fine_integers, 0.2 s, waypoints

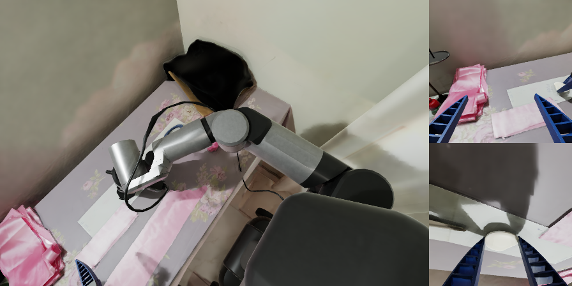R 531 56 23, 31 16 -94, -45 89 1, 50. L 436 316 174, 93 -26 -25, -27 -96 -3, 102. Camera 192 5 757, 22 -33 -92, -82 -57 1
53138,5622,2333,-6412,27227,1241,5016,43603,31556,17424,23465,-3526,18251,10220

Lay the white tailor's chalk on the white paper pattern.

53133,5591,1799,-6424,27219,1227,843,43603,31556,17424,23466,-3526,18251,10220
